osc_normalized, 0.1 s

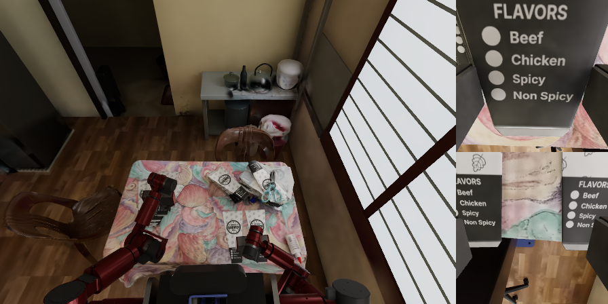R 299 -169 77, 3 0 -100, 5 -100 0, 73. L 508 290 122, -3 3 -100, 2 -100 -3, 63. Camera -53 -28 1258, 64 -3 -76, -2 -100 2

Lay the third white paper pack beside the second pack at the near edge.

[0.000, 0.000, 0.000, 0.000, 0.000, 0.000, -0.84, 0.002, -0.019, 0.013, 0.000, 0.000, 0.000, -0.53]
